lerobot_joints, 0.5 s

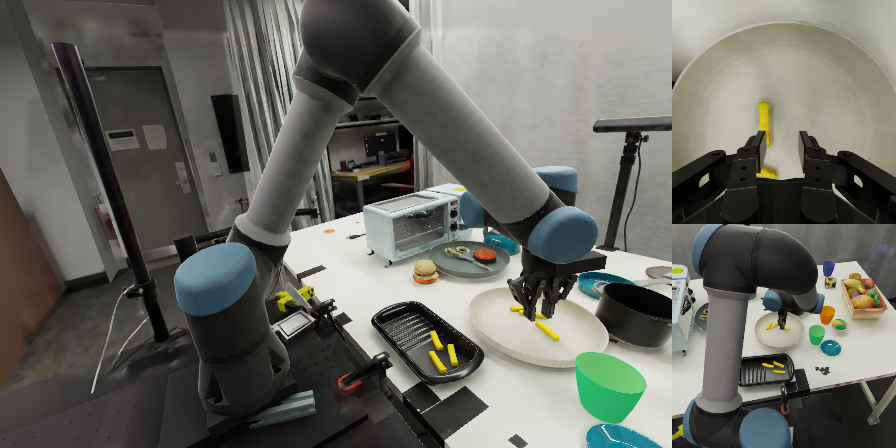R joints -209 -56 106 -140 -90 85, 580 -171 66, 0 0 -100, -91 40 0, 30. Camera 9 -432 478, 41 86 -30, 87 -47 -14
{"j1.pos": -209.1, "j2.pos": -55.9, "j3.pos": 105.9, "j4.pos": -140.2, "j5.pos": -90.0, "j6.pos": 84.7, "grip.pos": 35}

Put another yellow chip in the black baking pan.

{"j1.pos": -209.2, "j2.pos": -54.3, "j3.pos": 103.0, "j4.pos": -138.4, "j5.pos": -90.0, "j6.pos": 84.1, "grip.pos": 35}
